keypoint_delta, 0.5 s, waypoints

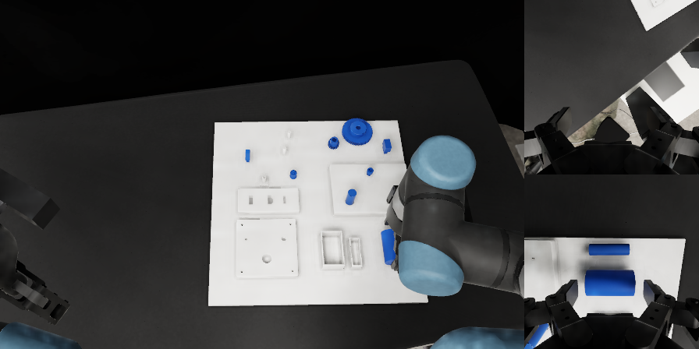R 234 856 327, 0 100 0, 2 0 -100, 75. L -270 584 164, 2 100 1, 86 -1 -50, 85. Camera 900, 0 88 48, 100 0 0

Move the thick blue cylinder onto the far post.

R500496500502501441499501561 L500500500
